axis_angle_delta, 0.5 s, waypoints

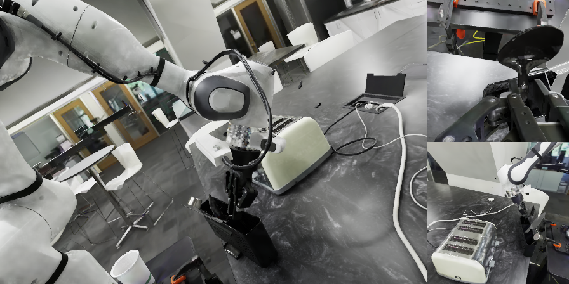R 362 18 151, -59 8 -80, -3 99 12, 23. Camera 333 -548 505, 12 95 -30, 83 -26 -49

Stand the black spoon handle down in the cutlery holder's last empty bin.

position: -0.2 -0.3 -0.3; rotation: -0.98 -0.22 -0.02 1.8; gripper: 3.9
